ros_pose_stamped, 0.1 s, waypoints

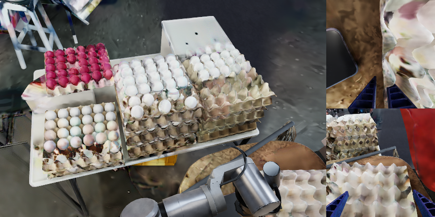R 334 -318 272, 92 26 -29, 26 -97 -3, 103. L 360 -105 156, 9 -42 -90, 13 -89 43, 17. Camera 126 224 953, 60 2 -80, 12 -99 6
right_pose: {position: {x: 0.3344, y: -0.3183, z: 0.2721}, orientation: {x: -0.797, y: -0.098, z: -0.590, w: 0.088}}
right_gripper: {position: 0.1034}
left_pose: {position: {x: 0.3602, y: -0.1048, z: 0.1561}, orientation: {x: 0.973, y: 0.074, z: 0.030, w: 0.218}}
left_gripper: {position: 0.0174}

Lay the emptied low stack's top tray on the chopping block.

left_pose: {position: {x: 0.3626, y: -0.1127, z: 0.1484}, orientation: {x: 0.973, y: 0.073, z: 0.031, w: 0.218}}
left_gripper: {position: 0.0000}
